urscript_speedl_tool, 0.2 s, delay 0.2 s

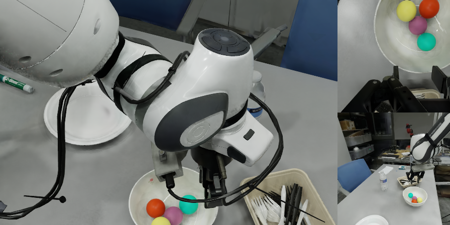R 72 699 491, 0 100 2, -12 -2 99, 52. Camera 835, 0 71 71, 100 0 0

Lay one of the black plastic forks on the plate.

speedl(in_tool([-0.132, -0.105, 0.007, 0.01, 0.00, -1.08]), a=5)
rq_move(106)
